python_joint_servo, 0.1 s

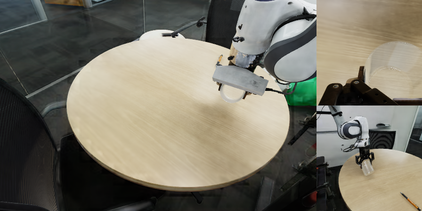R joints 37 32 -32 -138 4 164 92, 483 -27 85, 1 -24 -97, 100 3 0, 82. Camera 445 538 512, 37 -61 -70, -85 -53 1
arm.servo_j([0.643, 0.555, -0.555, -2.412, 0.071, 2.859, 1.606])
arm.gripper.move(0.082)

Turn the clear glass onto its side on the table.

arm.servo_j([0.977, 0.792, -0.753, -2.270, -0.020, 2.718, 1.895])
arm.gripper.move(0.041)
